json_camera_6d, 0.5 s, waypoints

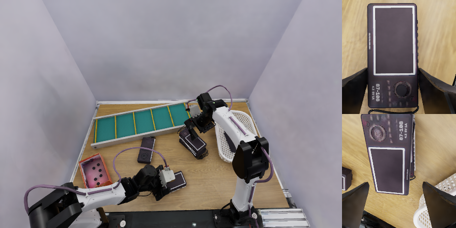R 146 110 863, -31 46 83, 77 -39 50, 86. L -27 357 803, 74 18 65, 34 73 -59, 76. Camera 887, -1 -62 -78
{"right": {"position": [0.146, 0.110, 0.863], "rotation": [-0.557, -0.796, 0.238, 0.772, -0.391, 0.501], "gripper": 0.086}, "left": {"position": [-0.027, 0.357, 0.803], "rotation": [0.581, -0.659, -0.477, 0.342, 0.730, -0.592], "gripper": 0.076}}

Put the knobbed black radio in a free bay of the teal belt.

{"right": {"position": [0.146, 0.110, 0.862], "rotation": [-0.556, -0.796, 0.238, 0.773, -0.390, 0.501], "gripper": 0.086}, "left": {"position": [-0.036, 0.286, 0.711], "rotation": [0.609, -0.658, -0.442, 0.356, 0.725, -0.589], "gripper": 0.061}}
